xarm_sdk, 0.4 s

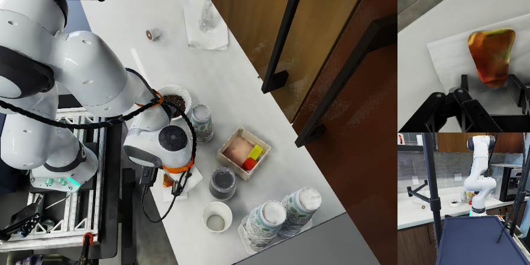R 358 -83 16, 0 -1 -100, 22 98 -1, 51. Camera 396 -418 1049, 3 45 -89, 100 -7 0
arm.set_servo_cartesian([358.2, -82.9, 16.2, -179.6, -0.2, 167.4])
arm.set_gripper_position(500)

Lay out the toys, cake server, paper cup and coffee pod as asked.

arm.set_servo_cartesian([354.9, -72.1, 99.6, -179.3, -0.6, 169.9])
arm.set_gripper_position(492)
